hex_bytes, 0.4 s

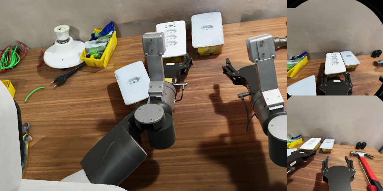R 104 625 496, -10 29 95, 99 0 11, 69. L -69 659 561, 14 34 93, 99 -2 -14, 64. Camera 704, -18 81 56, 98 22 0

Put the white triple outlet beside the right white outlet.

80080080080080080000279D8278E77F77E17FB6EB
